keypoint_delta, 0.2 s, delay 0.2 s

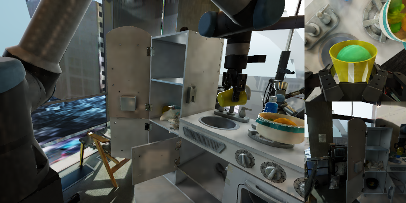R 313 110 575, 2 100 0, -4 0 -100, 66. Camera 235, 1 24 97, 100 -4 0

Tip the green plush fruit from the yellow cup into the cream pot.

R529480390488500461490501541
